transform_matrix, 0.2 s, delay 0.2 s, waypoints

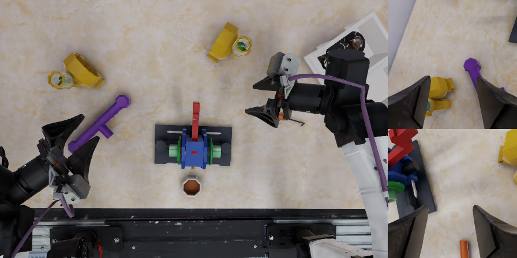R 397 -131 137, 13 85 -50, 89 -33 -33, 61. L 329 235 180, 54 -77 -34, -79 -32 -52, 61. Camera 401 23 783, -11 -3 -99, 0 -100 3
right matrix: 0.446 0.885 0.133 0.397 0.403 -0.331 0.853 -0.131 0.799 -0.327 -0.505 0.137; gripper: 0.061
left matrix: -0.293 -0.787 0.542 0.329 -0.552 -0.324 -0.769 0.235 0.781 -0.525 -0.339 0.180; gripper: 0.061

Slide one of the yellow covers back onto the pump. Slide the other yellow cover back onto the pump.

right matrix: 0.315 0.862 0.397 0.466 0.418 -0.501 0.757 -0.157 0.852 -0.073 -0.519 0.158; gripper: 0.062
left matrix: -0.038 -0.834 0.550 0.345 -0.483 -0.467 -0.741 0.278 0.875 -0.294 -0.386 0.189; gripper: 0.062
